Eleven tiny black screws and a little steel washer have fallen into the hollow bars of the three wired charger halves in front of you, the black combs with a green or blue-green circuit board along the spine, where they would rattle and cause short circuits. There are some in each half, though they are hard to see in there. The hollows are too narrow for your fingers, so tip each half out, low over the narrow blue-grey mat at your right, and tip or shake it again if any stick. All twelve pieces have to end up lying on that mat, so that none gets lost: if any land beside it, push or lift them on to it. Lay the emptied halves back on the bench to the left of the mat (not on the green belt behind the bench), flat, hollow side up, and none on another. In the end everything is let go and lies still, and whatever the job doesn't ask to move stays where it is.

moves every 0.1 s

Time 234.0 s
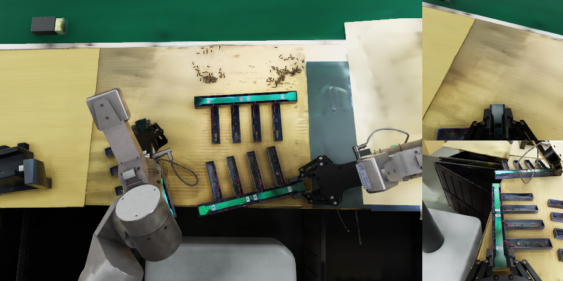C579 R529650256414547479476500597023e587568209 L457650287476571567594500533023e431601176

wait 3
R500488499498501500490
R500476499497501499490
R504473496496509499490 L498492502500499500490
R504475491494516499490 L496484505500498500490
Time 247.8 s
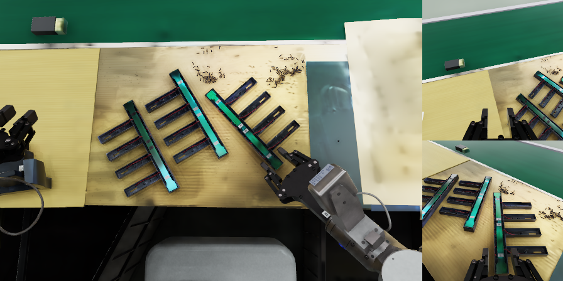C579 R520642270441547565574500567033e604577169 L426606281518558579598499479028e363540173

R502493500 L497500497501496499500
R501493500 L497500497501496499500
R501494500 L498501497501497499500
R501497500 L499501498
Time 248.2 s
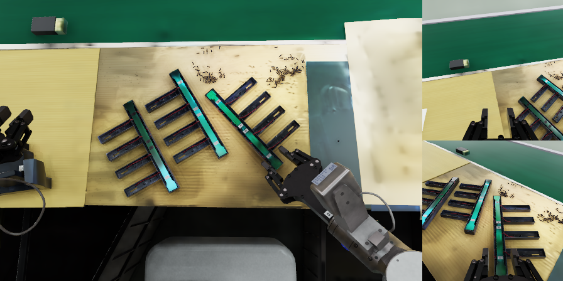C579 R520640270441547565574500567033e605576169 L425605281515556581599498484028e363541173

L500502498
L499501499
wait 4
R495499500501500501500e497504499
R482498502503500502500e487515495
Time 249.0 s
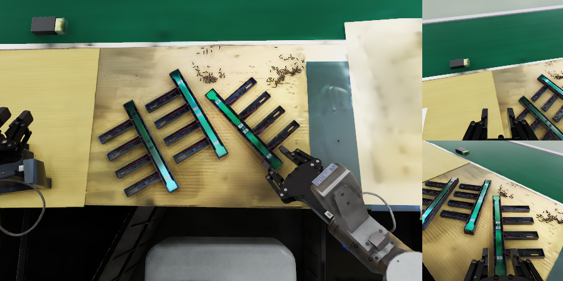C579 R519640271441546566574499567033e603578168 L424605281514556581599498484028e363541173

R466496504505500504500e472530489
R456495504506502506500e458539482
R456496504506505507500e448541475
R463501503504508507500e441537470
